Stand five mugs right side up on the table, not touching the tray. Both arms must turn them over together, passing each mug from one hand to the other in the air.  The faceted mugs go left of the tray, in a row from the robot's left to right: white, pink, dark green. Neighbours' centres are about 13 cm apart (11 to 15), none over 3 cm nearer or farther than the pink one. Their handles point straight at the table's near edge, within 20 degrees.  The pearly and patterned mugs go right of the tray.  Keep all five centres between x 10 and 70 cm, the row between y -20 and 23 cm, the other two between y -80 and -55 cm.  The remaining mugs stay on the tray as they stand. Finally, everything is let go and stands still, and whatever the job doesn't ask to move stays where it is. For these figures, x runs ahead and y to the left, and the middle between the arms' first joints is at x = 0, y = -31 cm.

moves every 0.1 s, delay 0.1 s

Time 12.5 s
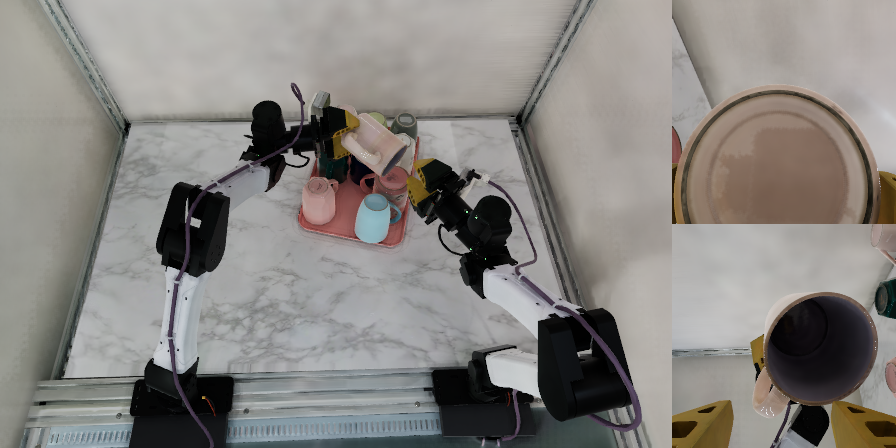C560 R541672386440495580491600500049 L518675411600494508496402478085

R502487500504502507500 L503466499506495491490
R502492500503502504500 L503467499508495492490
R502495500503502503500 L503468499509494492490
R501496500503502502500 L503467499510494493490
R501496500503502502500 L503467499511494493490
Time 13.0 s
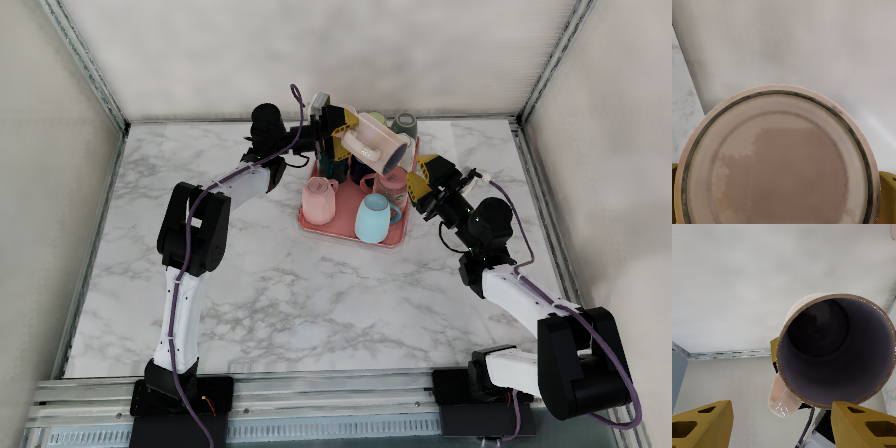C560 R541669386441490580484599501049 L518675411599492508494401484085

R501496500502501501500 L503467499511494493490
R501496500 L503467499511494493490
R501496500 L503467499511494493490
R501496500 L503467499511494493490
R501496500 L503467499511494493490
R501496500 L502468498511495493490
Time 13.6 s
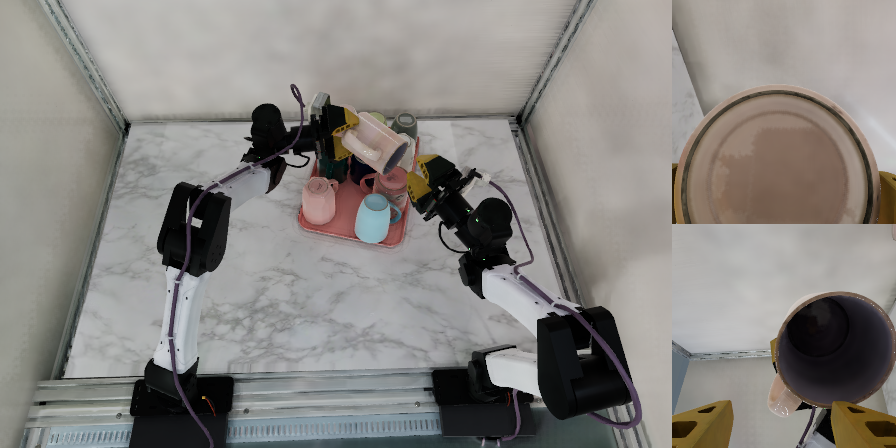C560 R541669386441489580484599501049 L518674411599492509493402484085

R501496500 L500470498510496494490
R501496500 L498474498508497495490
R501496500 L497476499507497496490
R501497500 L497477499506497496490
R501498500 L497478498506498496490
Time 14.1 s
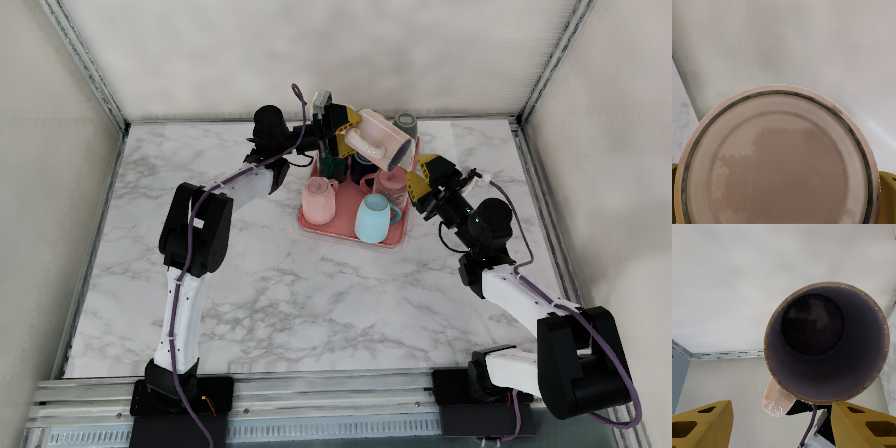C560 R541668386441489580484599502049 L519672411599489511492402480085

L497478498506498496490
L497478497506498496490
L497479497506498497490
L497479498506498497490
L497478498506498497490
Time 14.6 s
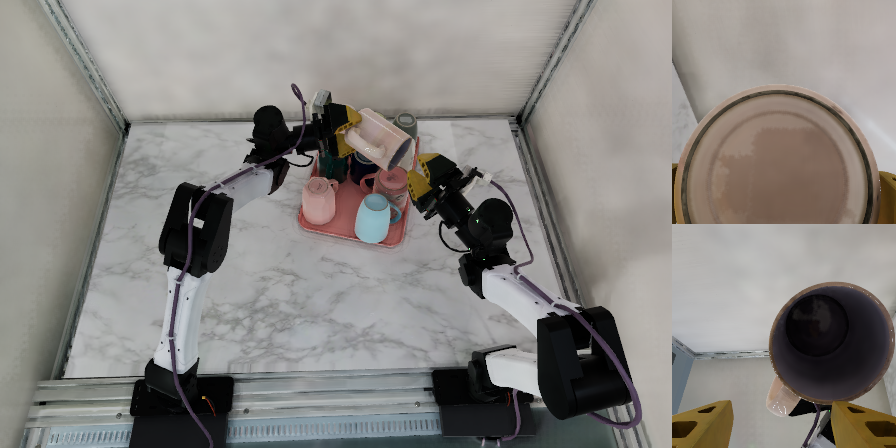C560 R542667386442487580483599503049 L519672411599489511491402480085

L497478498506498497490
L497478498506498497490
L497478498506498497490
L497478498506498497490
L497479497506499497490
L497480497506499497490
L498481496506499498490
L498482497505499498490
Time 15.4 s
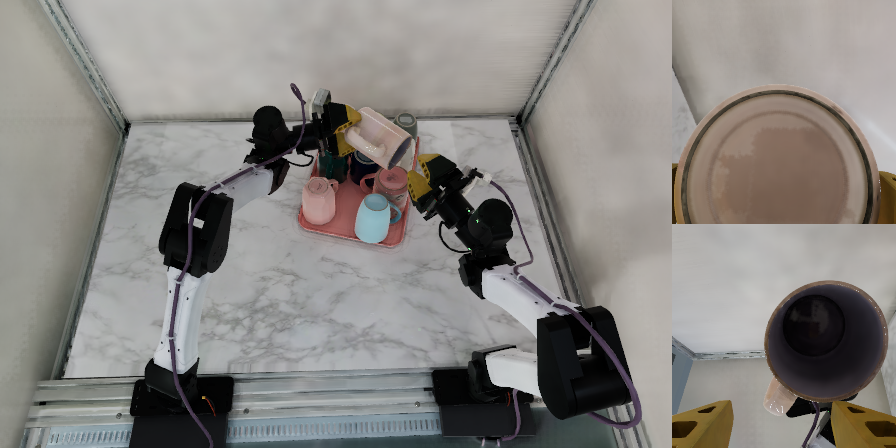C560 R542668386442487580483599503049 L519671411599488512491403479085

L498483497504500498490
L498483496504500498490
L498483496504500498490
R498495506 L498483496504500498490
R497489511 L498483496504500498490
R494484522499501501500 L499491498502500499490
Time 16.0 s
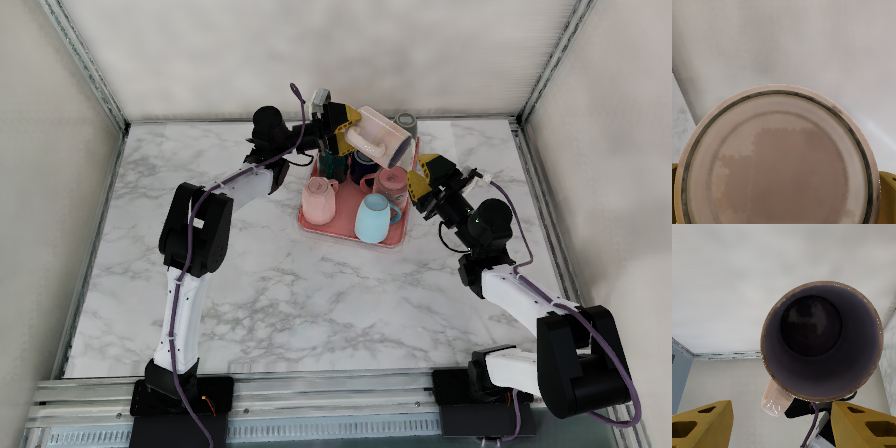C560 R542668386442488581483599502049 L519671411598487512490403478085

R491477531499501502500 L500499501500500500490
R487480536
R486487536496501501500
R485493532497501500500
R485494529498501498500
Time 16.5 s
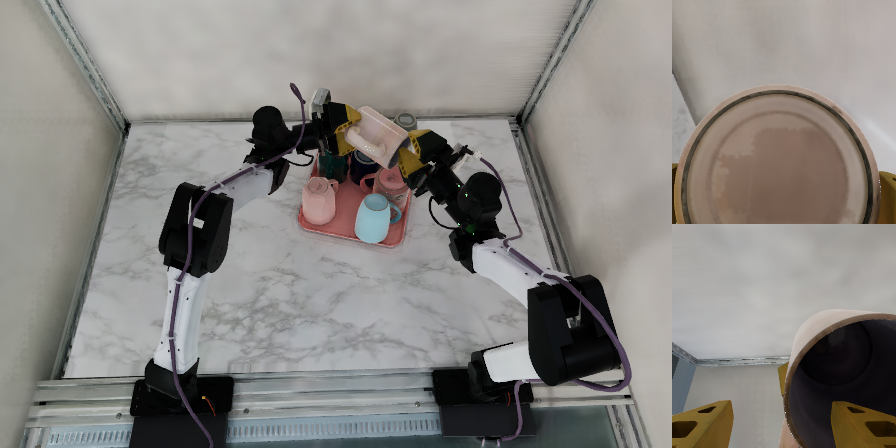C560 R537662397442487581481598503049 L519671411598487512490403478085

R488495523
R491495518
R496495511
R498497507
R500500503498500499460
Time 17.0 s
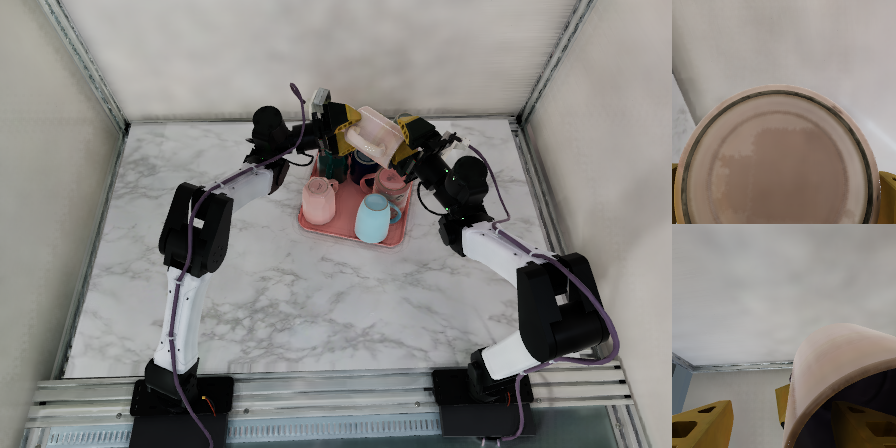C560 R533662404443487581481598502049 L519671411598487512490403478085

R500504502497500500460
R500503501497500499471
R501500501499500500491
R501500501499500500493
R501500501499500500493
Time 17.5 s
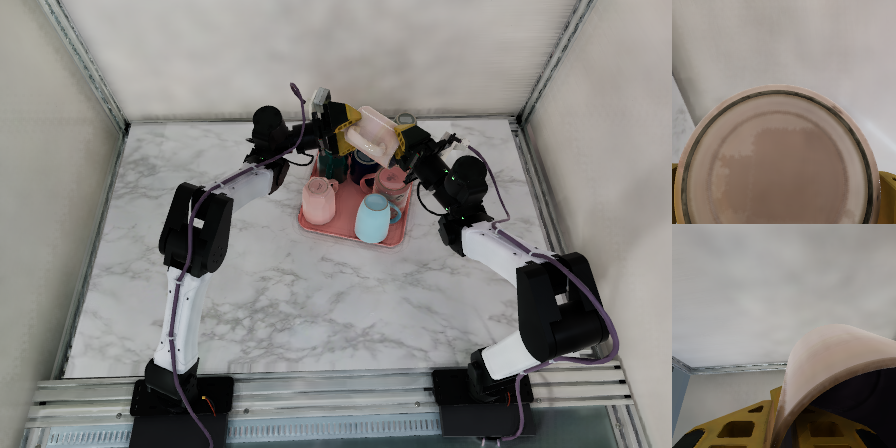C560 R533663404443489581482598501008 L519671411598487512490403478085

R502476497507500502493 L501517501496501503514
R504451493515500505493 L502534501491502505507
R503452493515500505493 L502534501491502505509
R503451493515500505493 L502534501491502505500
R503452493515500505493 L502534501491502505500
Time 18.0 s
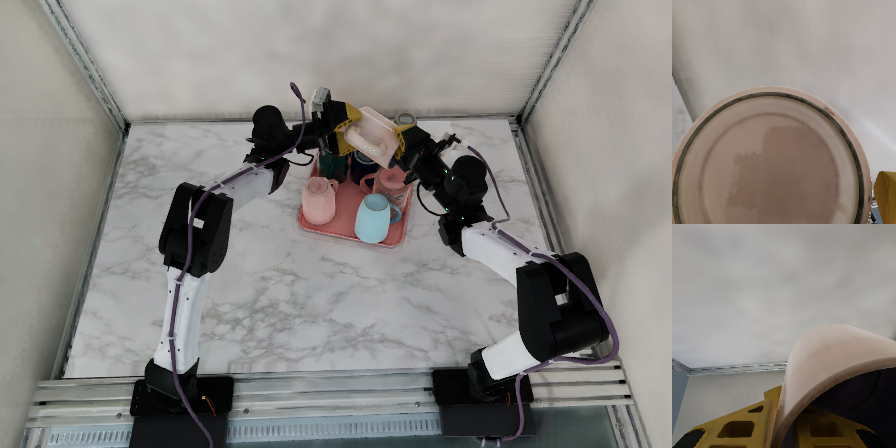C560 R533663404443489581482598500008 L519670411598487512490403478092

R503452493515500505493 L502534501491502505500
R503451493515500505493 L502534501491502505500
R511452486516500504493 L494541510491502506500
R520452479516500503493 L485548519491502507500
R527450474515499499493 L483547522493502509500
R532445472516498495493 L480544524496501510500
R536451472513495486493 L491529515503500513500
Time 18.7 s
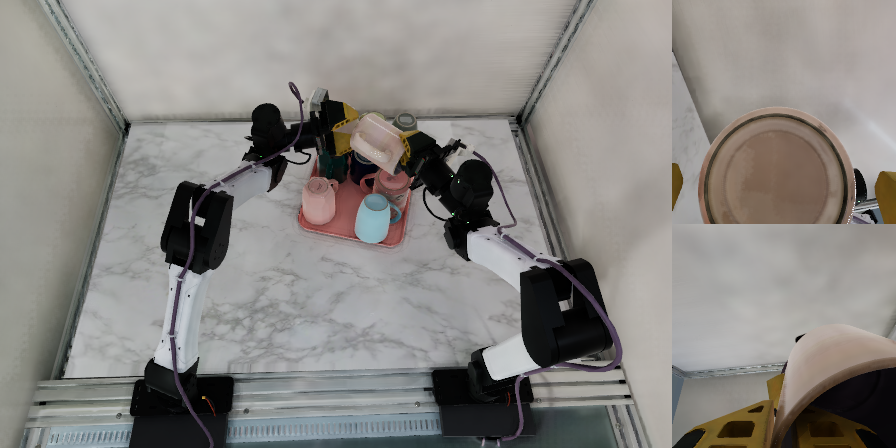C560 R537666402443493582483599497008 L517674415599490512493402480093

R536464471509493479493 L504518506510500515500
R535489476500490472493 L517528497514500522500
R533508483492487468493 L523534492517499526500
R533511486490487465493 L527538485519499530500
R535508485490487465493 L526538481520499533500
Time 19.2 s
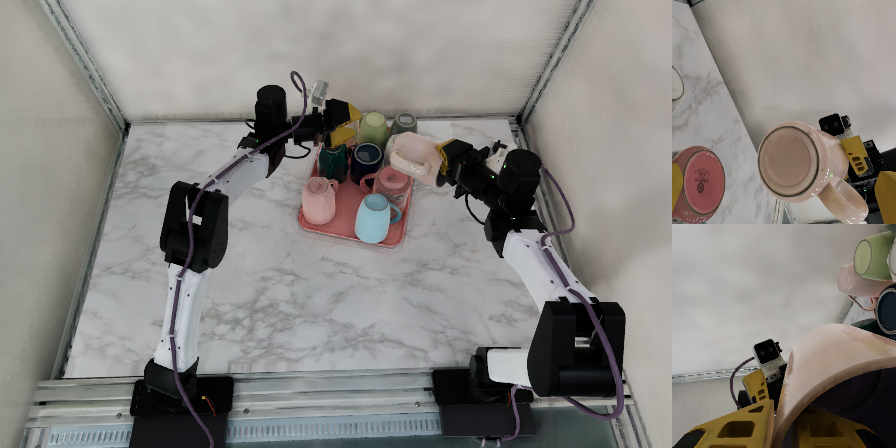C560 R556671398443519580510598484008 L519679419599507516512408463093

R535510483490486465493 L520550482520501536500
R535516482488485465493 L515562483518502538500
R535520479486484466493 L510562481518503538500
R537521478485485466493 L508563479517504539500
R541519477484486465493 L505562476517506539500
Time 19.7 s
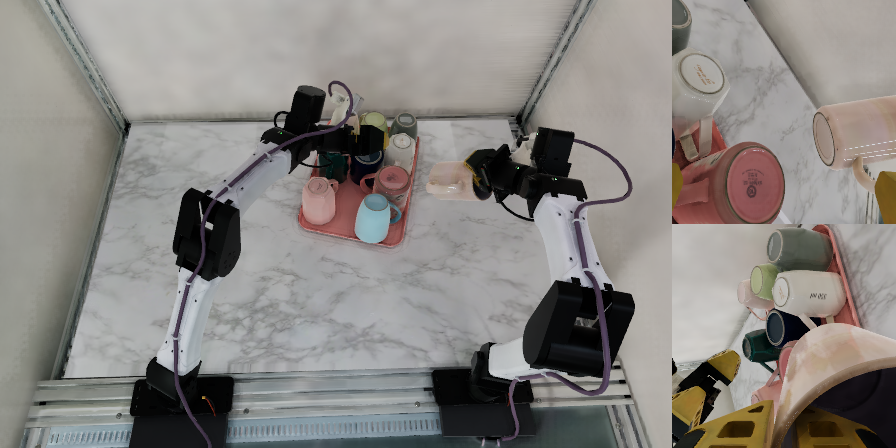C560 R574683395453559565552578466008 L529689414589539523545433441093

R544518477484487465493 L503557476517507539500
R544519477483487465493 L501549478518508538500
R545522476482487465493 L499541480519508537500
R542525477482488467493 L497540483517507533500
R541527479483489470493 L495544484514506530500
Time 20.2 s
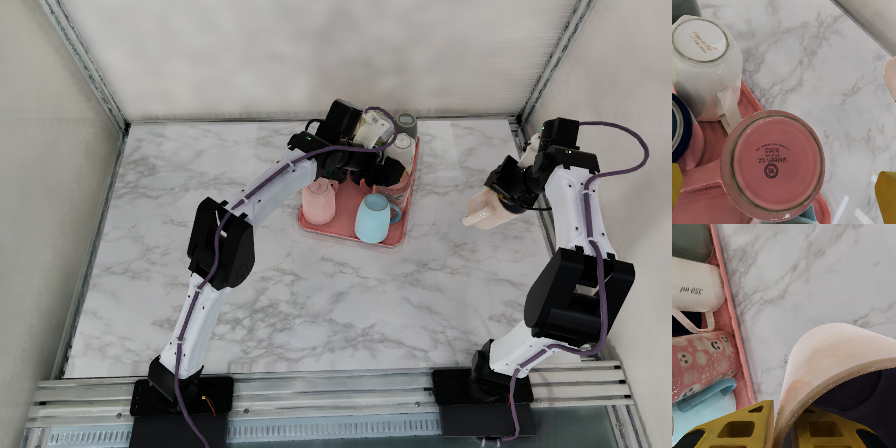C560 R590697389479588542583539460008 L535697406570564532559473424093

R533522484487491476493 L495538490510503523500
R526518487490492481493 L495531496509502517500
R515512490493493488493 L495523499505500511500
R507510493495495492493 L496517500503500507500
R504503497498496495493 L498514499501500504500
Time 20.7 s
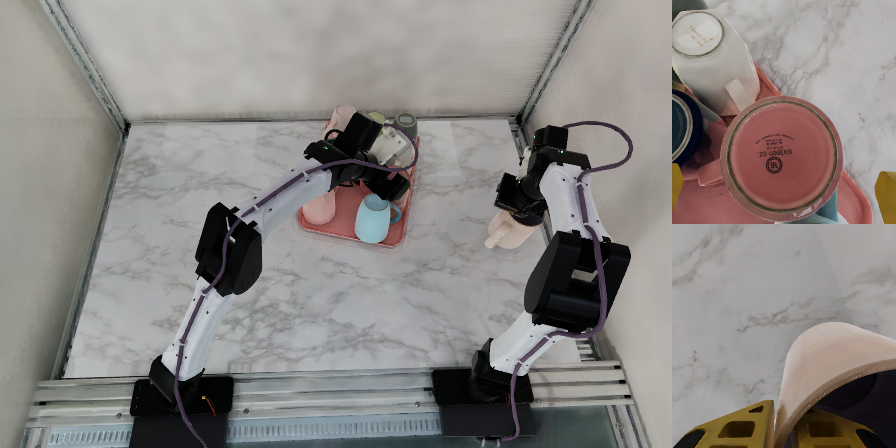C560 R600708384499596527593511464008 L536701405557571541561497421093

R503498499500497497493 L500514497500501503500
R502494500500497498493 L500514496
R501494501501497498493 L501514495499502502500
R501494500500498498493 L501514494498502502500
R501493500 L501514494498502502500
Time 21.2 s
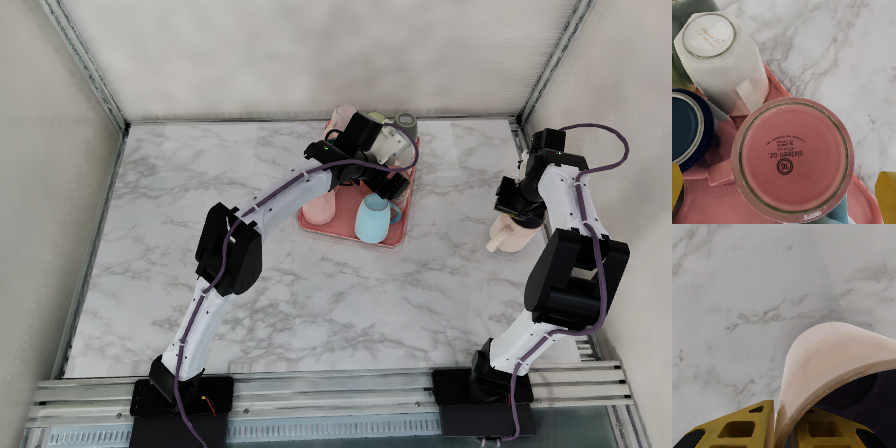C560 R601710384500597525593509465008 L535701406556571544562500421093

R501493500 L501514494498502502500
R501493500 L501514494498502502500
R501493500 L501514494498502502500
R501493500 L501514494498502502500
R501493500 L501513494498502502500
R501493500 L501509496
R501493500 L501505498
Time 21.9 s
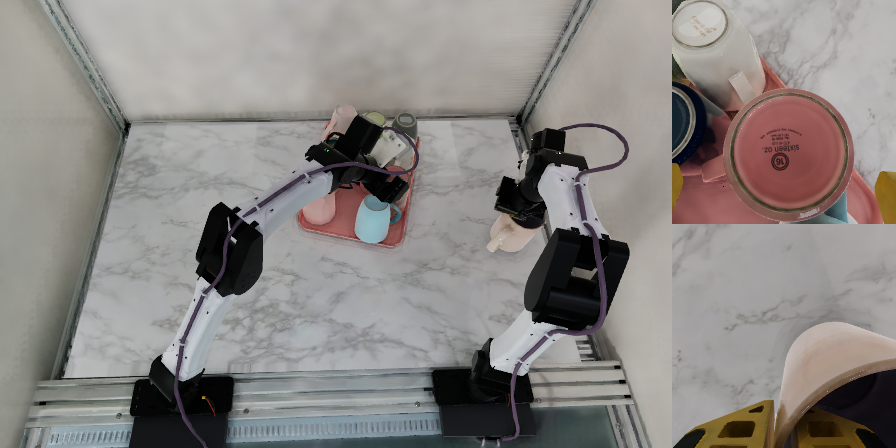C560 R601710384501597525593509465008 L535704405555572542561499421093

R500493500 L500504499
R500493500 L500504499
R500493500 L500504499
R500493500 L500505499
R499493500 L500505499
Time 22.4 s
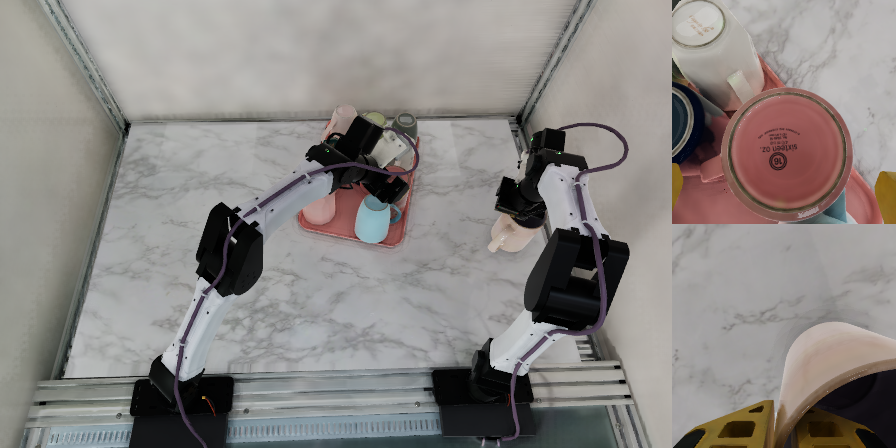C560 R601710384501597525594508466008 L535704405555572542561500421093

R499493500 L500504499
R499494500 L500504499
R499495499 L500504499
R499496499 L500504499
R500496499 L500504499
R500496499 L500504499
R499496499 L500503499
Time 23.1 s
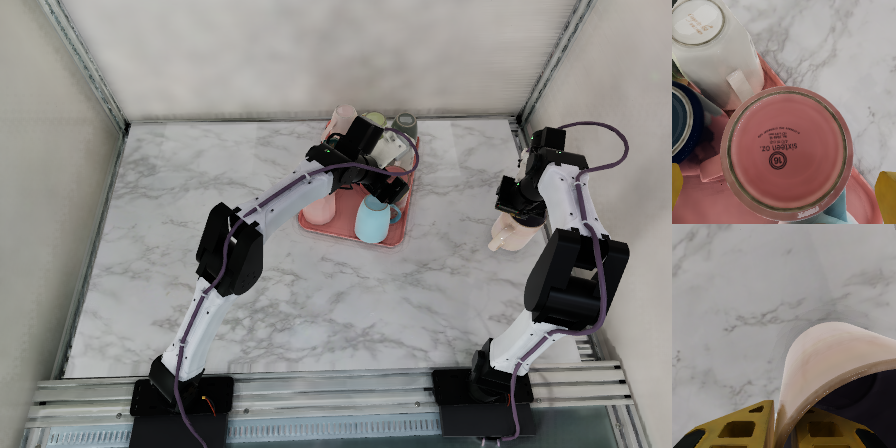C560 R601709384501597525594508466008 L535704405555572542561500421093

R499496499 L500502500
R499496498
R499496499
R497499499501499502493 L502501502501500499500
R495502499501499503493 L504500504502500498500
R495509497501499503493 L505504504
R495516496501499503493 L506508504
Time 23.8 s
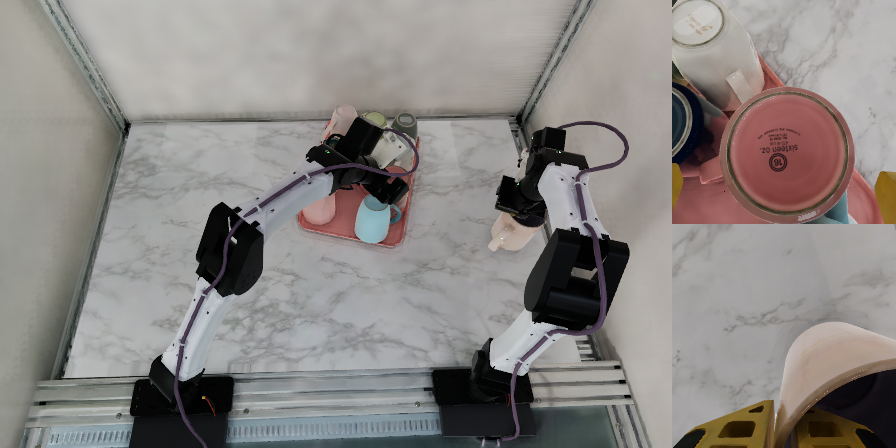C560 R601709384501597525594507467008 L536704405556571543561500421093

R495526495499499504493 L509507506502501498500
R495531496498500504493 L512507508503501498500
R497525500499500503493 L513512509
R498522502 L514518509
R497517502501500503493 L512520507499501501500
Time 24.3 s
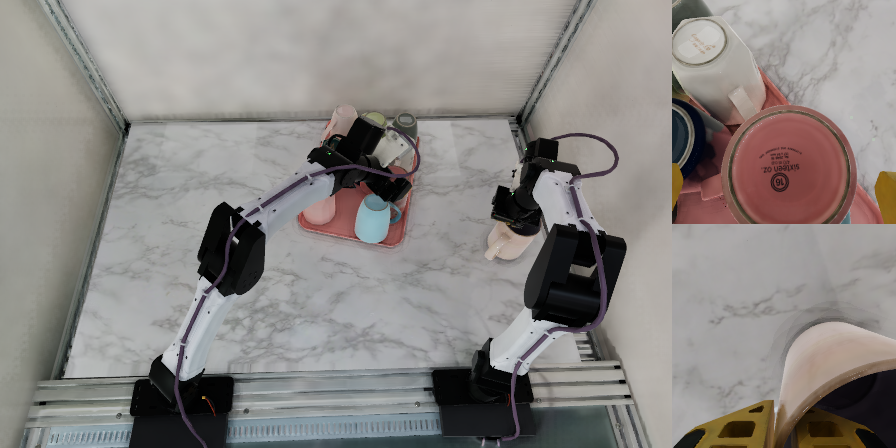C560 R601717382500598522594507467008 L538704407557569545560501420093

R497516501501500503493 L509519505498500501500
R495520496499500504493 L507514504
R493524492496500505493 L505511502
R492526488494500506493 L505509502
R490529484492500507493 L504508502
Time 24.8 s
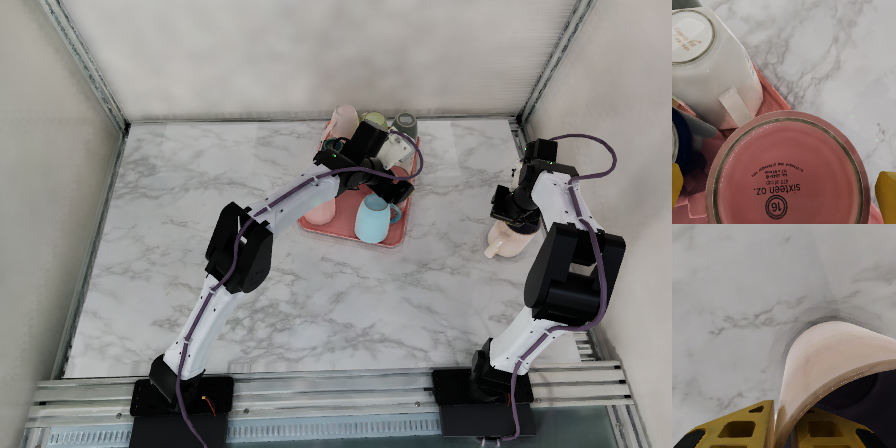C560 R601717384501597525594507467008 L540708408557569544560501420093

R496518490497501503493 L502514500497500502500
R501508496501501499493 L500521498496499503500
R501508496 L500521498496499503500
R500509496 L500519498496499503500
R499509495 L500519498496499503500
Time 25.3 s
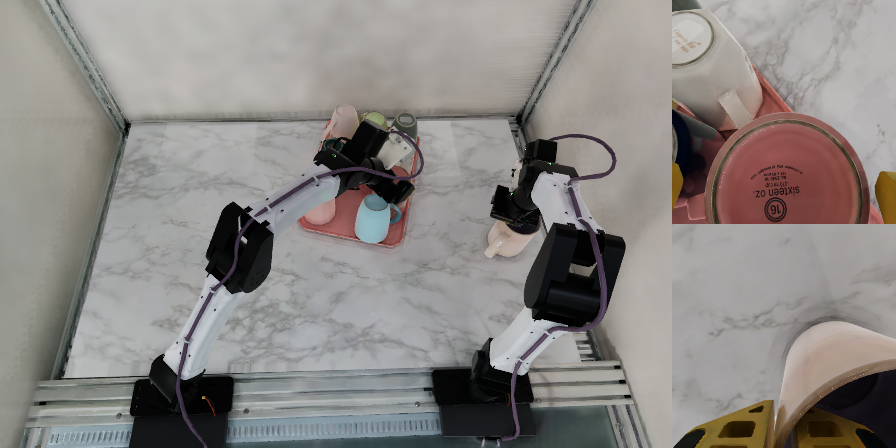C560 R601717384502597525594507467008 L540708408557569544560501420093

R499508495 L500519498496500503500
R499508495 L500519497496500503500
R499508495 L500519498496500503500
R499508495 L500519498496499503500
R499508495 L499519498496499503500
R499508496 L500519498496499503500
R499508496 L500519498496500503500
R500508497 L500518498496500503500
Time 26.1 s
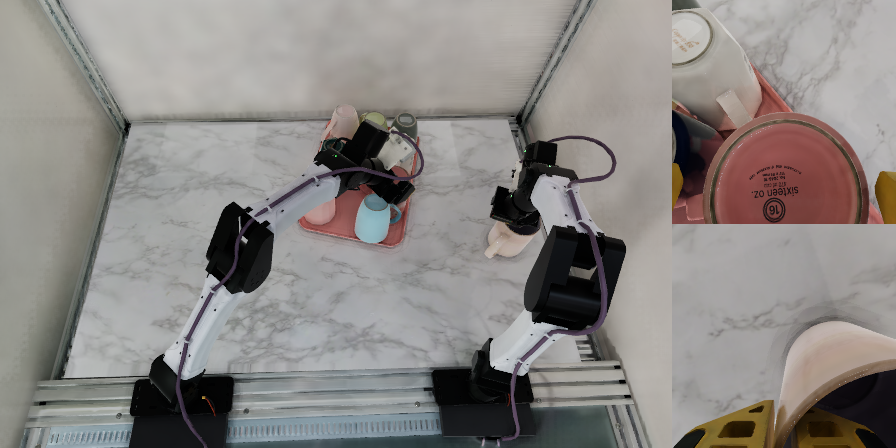C560 R601717384502596527594507467008 L540708408557569544560501420093

R499508497 L500518498496500503500
R499508497 L499518498496499503500
R499508497 L499517498496499503500
R500508497 L499517498496499503500
R500508497 L500517498496500503500
R499508497 L500517498496500503500
R499508497 L500517498496500503500
R499508497 L499517498496499503500
R499508497 L499516498496499503500
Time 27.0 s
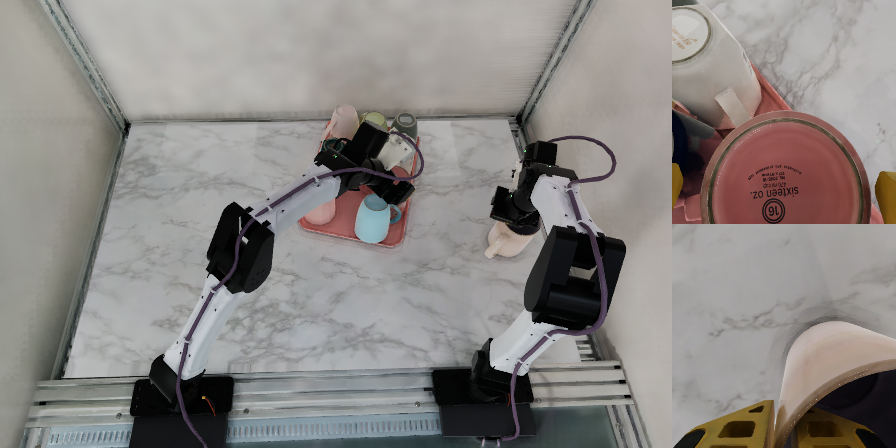C560 R601717384502596527594507467008 L540709408557569544560501420093

R499508497 L499514498496499502500
R499508497 L500510498497500502500
R499508497 L500509498497499501500
R499508497 L500509498497499502500
R499508497 L499509498497499502500
R499508497 L499505497499499500500
R499508497 L498500497500499499500
R499504498 L498501497
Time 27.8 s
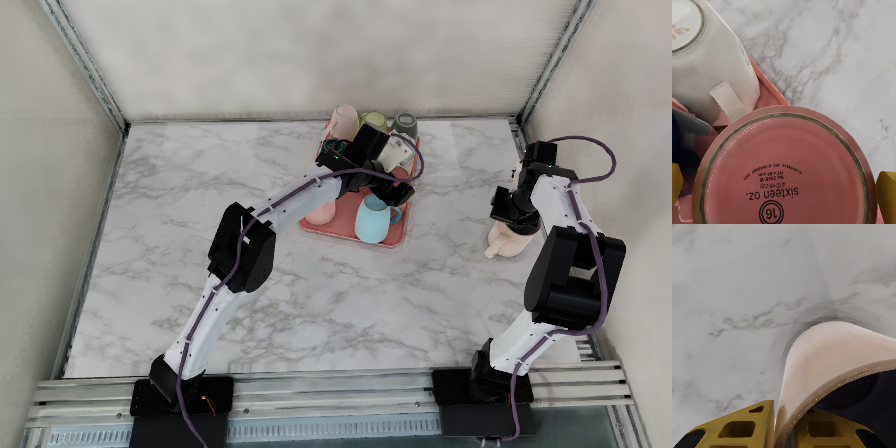C560 R601717384502596527594507467008 L540712408556571543560501420093

R500500500500500500493 L499494498
L501491501501499497500
L501495502
R500500500500501500523 L501494501501499498460
R500500500500501500523 L501494501501499498460
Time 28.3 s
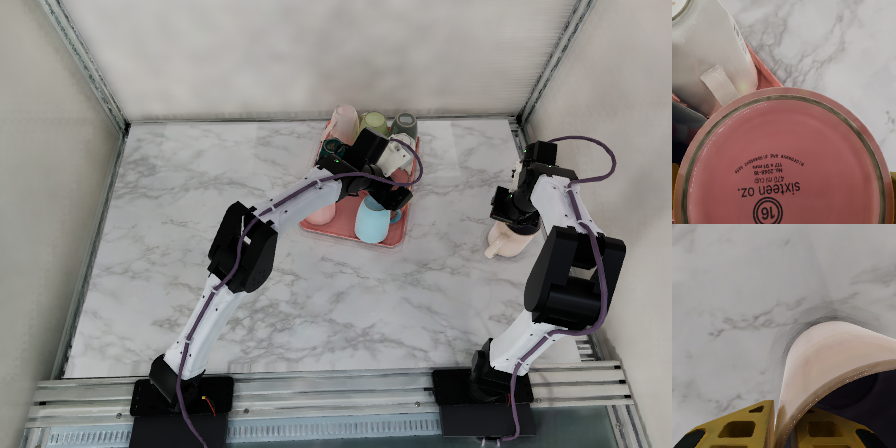C560 R601717384502596527594507467010 L539715407555572542560501420093

R500500499500500500518 L500494501501499498460
R499501497 L501494501501499498460
R498502496 L501494501501499498460
R498502495 L501494501
R498491494499502502500 L498462510506498493490
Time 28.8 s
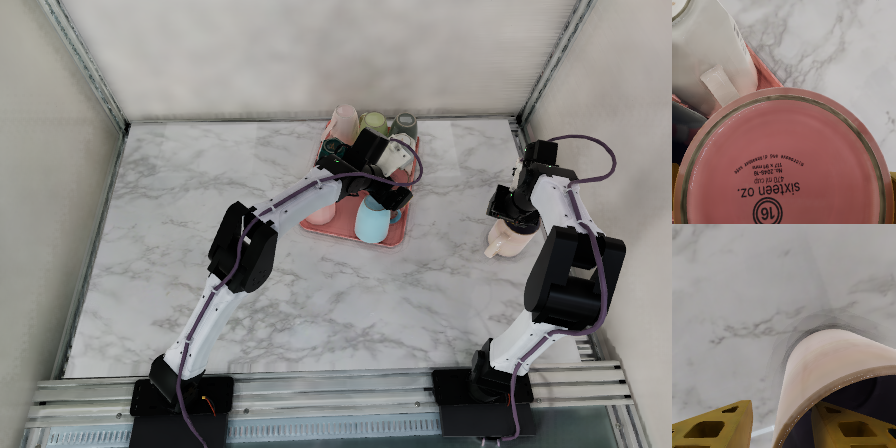C560 R602717385503596529594507467029 L539715407555572542560501420093

R498479494501503502500 L496430520511497488490
R492467493502502503500 L493417520512497488490
R486456493502500503500 L492405517512498487490
R480453494504500506500 L486387514512498485460
R474458493505501509500 L482369512513497481460
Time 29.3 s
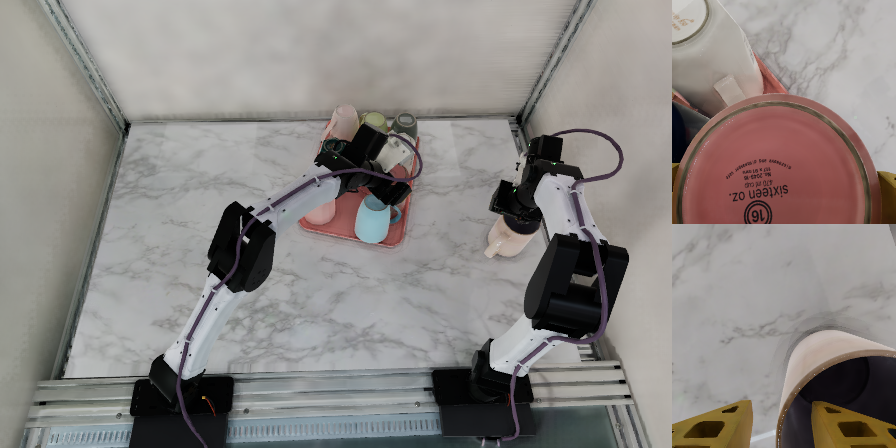C560 R601710385504594533594507468029 L538711409555571543561501421086

R465465494509501514500 L480354508513498476460
R457468498513501519500 L479346505513498472490
R448472504518501523500 L480358500506497469490
R443478509522501526500 L480377497499497468490
R441480513524500528519 L482416497486496470490
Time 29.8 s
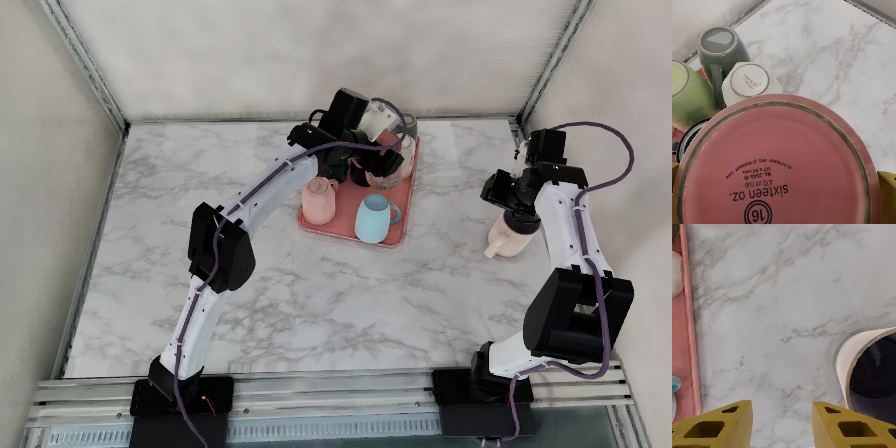C560 R590698385492587548592524470029 L531685412563562547564494423086

R441475517527500529519 L483448498476496472490
R442468518529499530510 L483457496471495472490
R442462517530498530500 L484460495469495471490
R442458513530497531500 L485456493470496470490
R443455510530496532500 L485448490471497469490
